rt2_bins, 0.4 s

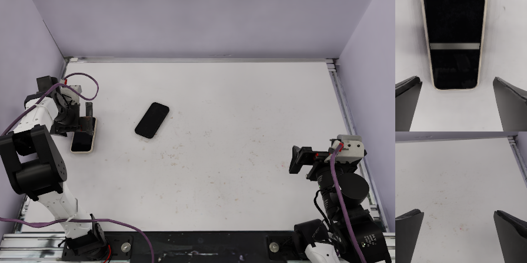R 194 -295 266, 99 -2 -14, -3 -100 -5, 86. L 372 419 64, 36 0 -93, 6 -100 2, 86. Camera -153 1 944, 51 0 -86, 0 -100 -1

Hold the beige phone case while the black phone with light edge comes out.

0 128 128 128 128 128 128 0 128 128 125 128 128 128 0
